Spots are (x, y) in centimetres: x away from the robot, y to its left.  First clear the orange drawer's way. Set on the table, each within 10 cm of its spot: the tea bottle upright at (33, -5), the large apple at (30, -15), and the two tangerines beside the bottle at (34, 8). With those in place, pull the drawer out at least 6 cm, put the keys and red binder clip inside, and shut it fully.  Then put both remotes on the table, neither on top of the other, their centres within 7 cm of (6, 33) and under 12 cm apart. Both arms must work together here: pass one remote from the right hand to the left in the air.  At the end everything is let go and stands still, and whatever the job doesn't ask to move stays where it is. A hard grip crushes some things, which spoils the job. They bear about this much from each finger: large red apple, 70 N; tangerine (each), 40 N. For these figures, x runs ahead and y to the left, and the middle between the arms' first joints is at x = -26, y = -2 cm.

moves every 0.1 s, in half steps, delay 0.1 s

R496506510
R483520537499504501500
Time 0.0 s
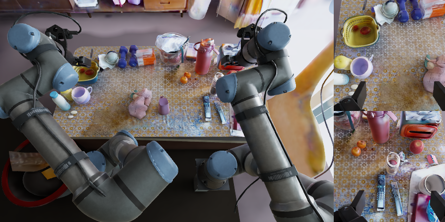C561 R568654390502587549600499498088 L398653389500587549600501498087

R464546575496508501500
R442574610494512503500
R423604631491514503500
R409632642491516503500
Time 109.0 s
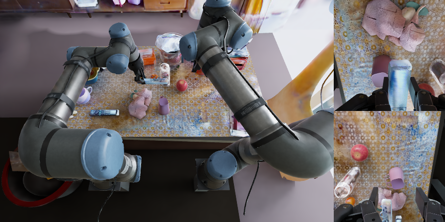C561 R524663396486599500499500400054 L459697402519598500500500600029

L297608483500500503490
L297612461
L307614437
L324610417
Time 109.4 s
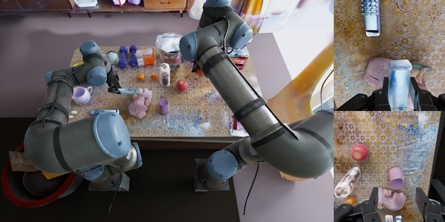C561 R524663396486599500499500400054 L422717398518598500500500600029

L347604403
L373596398499500499490
L399586400
L425572406500500497490
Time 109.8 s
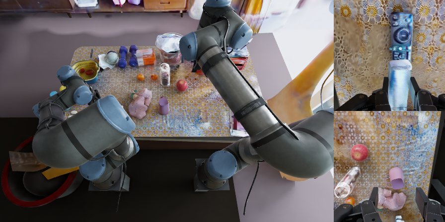C561 R524663396486599500499500400054 L395736381518598500500500600029

L447558420
L465544439500500497490
L481526463
L492512483
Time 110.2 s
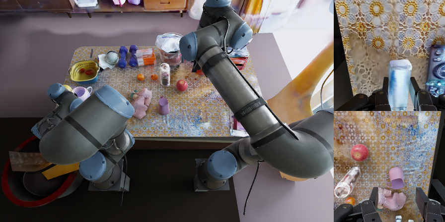C561 R524663396486599500499500400054 L385746367520598500500500600029

L499504496
hold
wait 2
L501512499
L501524499
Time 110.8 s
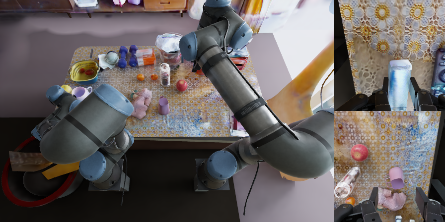C561 R524663396486599500499500400054 L385747366520598500500500600029

L501528499
L501522499
L501516499
L501512499
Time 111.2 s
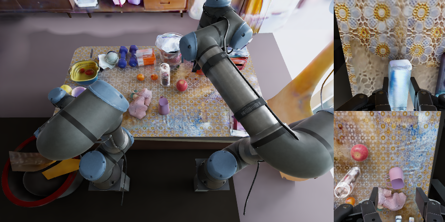C561 R524663396486599500499500400054 L385751366520598500500500600029

L500508500
L500502500501500499520
L500500500501500499520
L500500500501500499520
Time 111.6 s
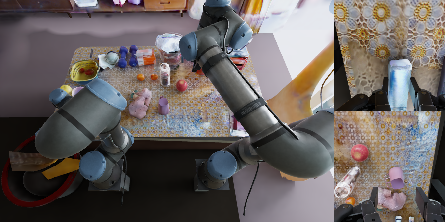C561 R524663396486599500499500400054 L385753366520598500500500600032

L500500500500500500515
hold
L499498499
L497478500
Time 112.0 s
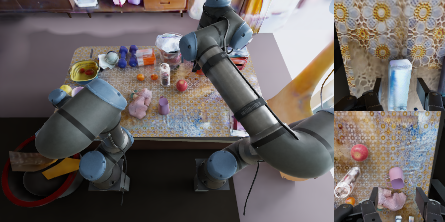C561 R524663396486599500499500400054 L385753366520598500500500600049

L494458500
L493422504
L493402507
L494386511
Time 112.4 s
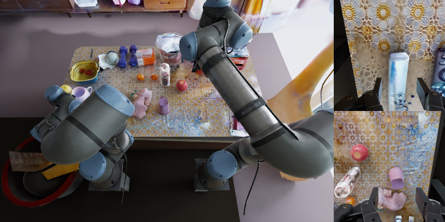C561 R524663396486599500499500400054 L384743366521598500500500600049

L498390513
L500414511
L500436508
L499470504
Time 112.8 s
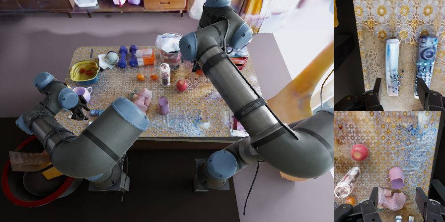C561 R524663396486599500499500400054 L384725368521598500500500600049

L499486501
hold
hold
hold
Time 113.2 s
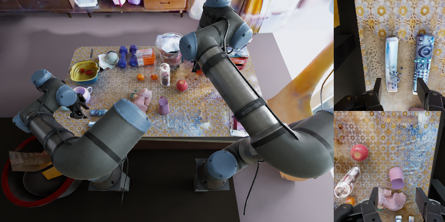C561 R524663396486599500499500400054 L384723368520598500500500600049

hold
hold
hold
hold
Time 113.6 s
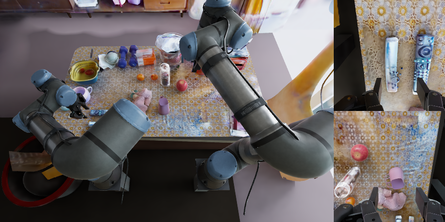C561 R524663396486599500499500400054 L384723368521598500500499600049

hold
hold
hold
hold
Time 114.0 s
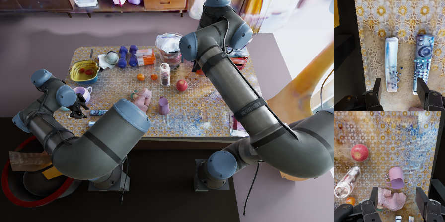C561 R524663396486599500499500400054 L384723368521598501500499600049

hold
hold
hold
hold
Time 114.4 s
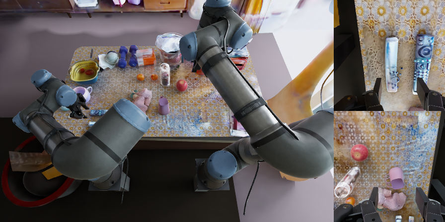C561 R524663396486599500499500400054 L384723368521598501500499600049

done
